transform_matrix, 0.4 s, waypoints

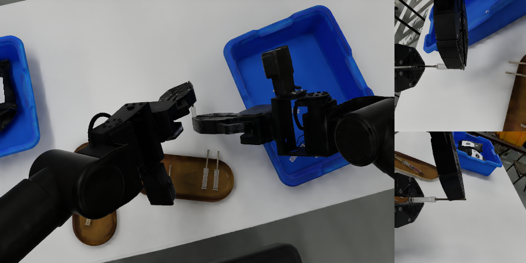R 440 -59 108, 33 70 -63, 22 -70 -67, 8. L 499 -49 137, 47 -51 -72, 26 86 -43, 3. Camera 255 -4 1021, 18 -5 -98, -25 -97 0
right matrix: 0.916 0.222 0.333 0.440 -0.086 -0.705 0.704 -0.059 0.391 -0.674 -0.627 0.108; gripper: 0.008
left matrix: -0.841 0.265 0.471 0.499 -0.013 0.862 -0.507 -0.049 -0.540 -0.433 -0.722 0.137; gripper: 0.003

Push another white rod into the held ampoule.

right matrix: 0.916 0.221 0.333 0.440 -0.086 -0.705 0.704 -0.059 0.391 -0.673 -0.627 0.108; gripper: 0.000
left matrix: -0.842 0.263 0.471 0.491 -0.013 0.862 -0.506 -0.048 -0.539 -0.433 -0.723 0.133; gripper: 0.000
